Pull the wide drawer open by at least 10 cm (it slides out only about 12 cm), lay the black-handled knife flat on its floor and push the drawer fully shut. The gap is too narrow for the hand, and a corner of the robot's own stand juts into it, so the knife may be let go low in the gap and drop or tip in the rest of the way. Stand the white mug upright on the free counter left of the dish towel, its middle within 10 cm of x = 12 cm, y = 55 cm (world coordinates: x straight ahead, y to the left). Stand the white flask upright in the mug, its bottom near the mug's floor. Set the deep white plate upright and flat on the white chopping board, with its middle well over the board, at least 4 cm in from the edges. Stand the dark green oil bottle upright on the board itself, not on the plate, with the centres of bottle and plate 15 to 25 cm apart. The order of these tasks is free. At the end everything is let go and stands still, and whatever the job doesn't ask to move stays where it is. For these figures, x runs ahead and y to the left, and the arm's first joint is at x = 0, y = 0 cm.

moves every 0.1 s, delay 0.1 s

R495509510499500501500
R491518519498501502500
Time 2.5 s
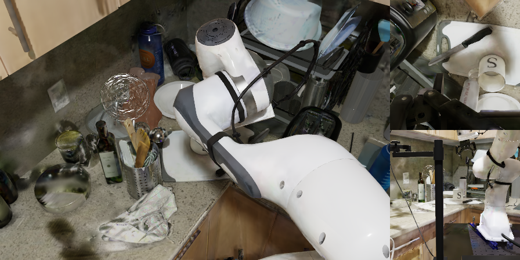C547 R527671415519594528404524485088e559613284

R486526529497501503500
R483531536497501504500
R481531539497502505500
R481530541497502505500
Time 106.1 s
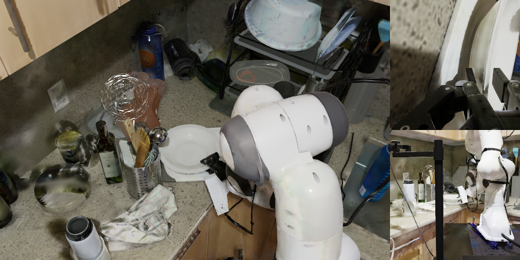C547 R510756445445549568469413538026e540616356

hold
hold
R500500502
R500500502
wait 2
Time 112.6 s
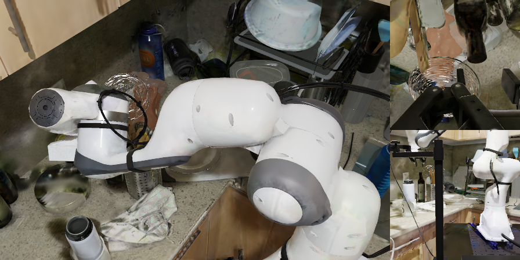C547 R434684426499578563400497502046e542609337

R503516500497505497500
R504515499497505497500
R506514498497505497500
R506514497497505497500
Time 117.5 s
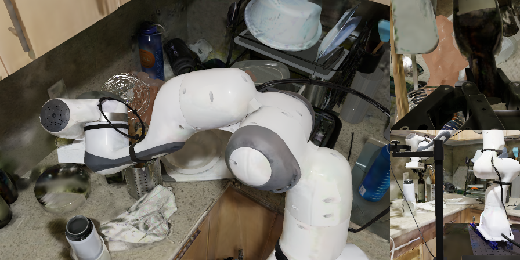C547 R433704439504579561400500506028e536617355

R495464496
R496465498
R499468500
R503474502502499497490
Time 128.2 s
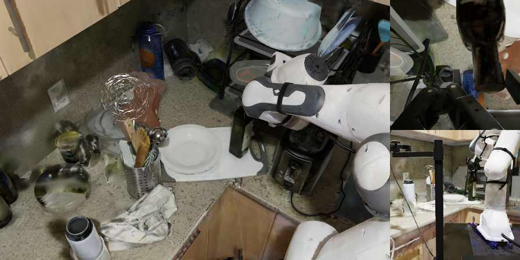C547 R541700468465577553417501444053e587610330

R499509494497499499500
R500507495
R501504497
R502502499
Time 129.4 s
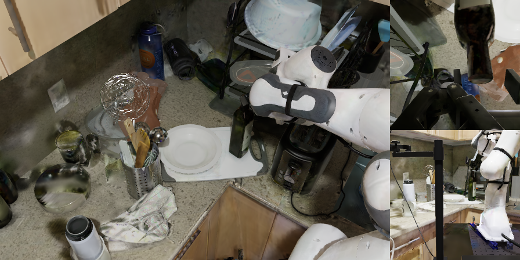C547 R544692462466580550419502442053e588610321

R507466488501502503500
R504484493
R501494497
R500498498
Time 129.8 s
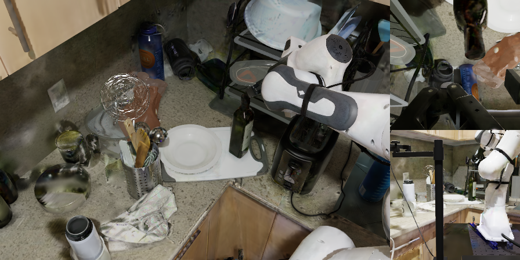C547 R547682459464578551419501442053e592611313

R500498499
R500498499
R500498499
hold
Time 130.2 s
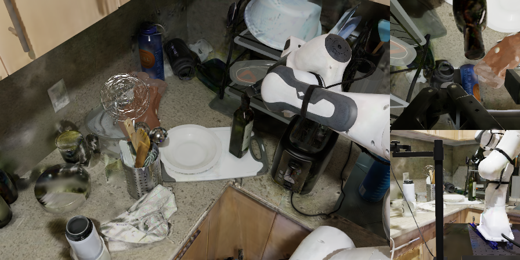C547 R546682459465579551418500443053e592611313

hold
hold
hold
hold
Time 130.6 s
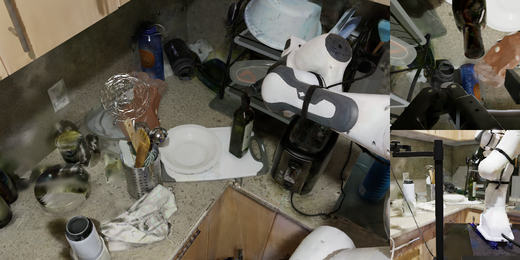C547 R546682459465579551417500444053e593612312

hold
hold
hold
hold
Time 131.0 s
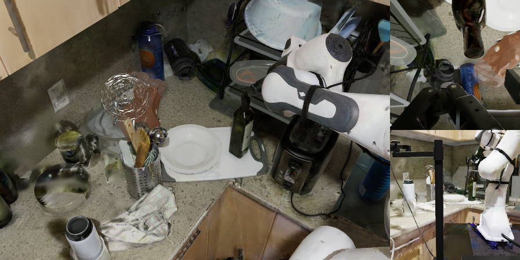C547 R546681459465578551417500443053e593612312

hold
hold
hold
hold
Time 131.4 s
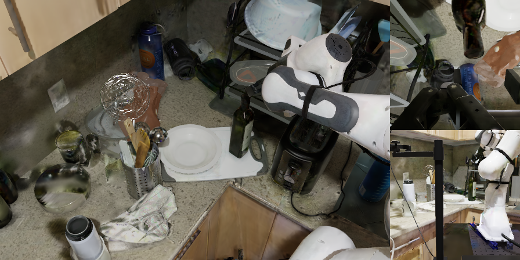C547 R546682458465579551418500443053e593612312

hold
hold
hold
hold
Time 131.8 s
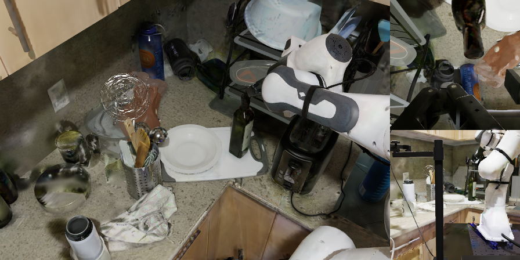C547 R546682458465579551417500443053e593612312

done
